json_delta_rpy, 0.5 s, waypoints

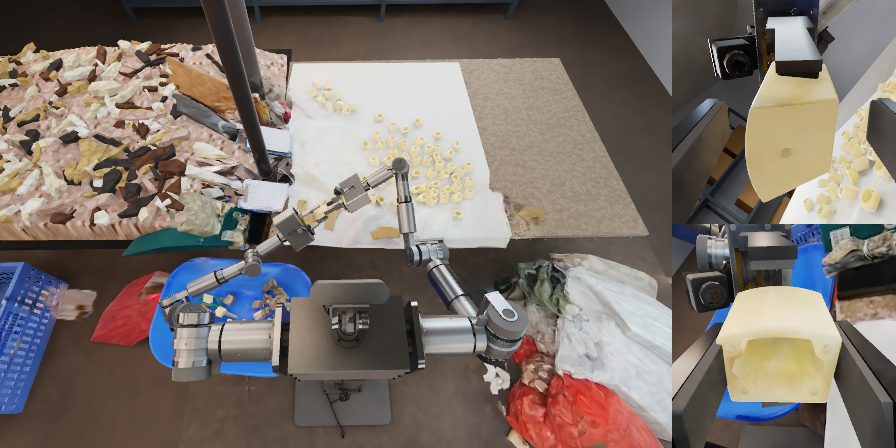R 477 51 469, -33 86 -39, 89 15 -43, 34. L 465 72 461, 44 -85 29, -32 -45 -83, 52. Camera -151 29 1518, 47 -1 -88, -2 -100 0

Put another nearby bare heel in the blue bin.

{"right": {"position": {"x": -0.9, "y": 2.6, "z": 0.7}, "rotation": {"roll": -0.2, "pitch": 0.2, "yaw": -0.3}, "grip": 0.28}, "left": {"position": {"x": 1.4, "y": -2.7, "z": 1.0}, "rotation": {"roll": -0.4, "pitch": 0.1, "yaw": 0.1}, "grip": 0.20}}
